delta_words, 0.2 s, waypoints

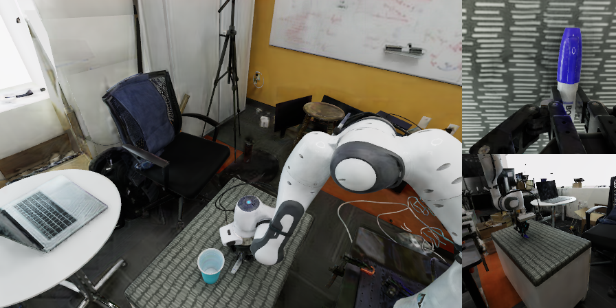R 99 929 486, 2 100 -1, 84 -2 -54, 20. Camera 951, 4 62 78, 100 -6 0

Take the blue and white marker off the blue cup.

R left 6 down 7 away 3 ccw 1 tipleft 1 close 20
